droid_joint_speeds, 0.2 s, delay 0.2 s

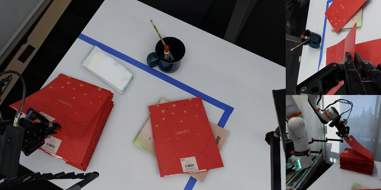R joints 29 -21 16 -157 -52 113 12, 359 93 262, 43 -67 -60, -70 18 -69, 10. Camera 50 -183 1251, 40 5 -91, 12 -99 0

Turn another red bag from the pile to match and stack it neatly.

[-0.02, 0.23, 0.09, -0.05, -0.08, 0.09, 0.28, 0.71]
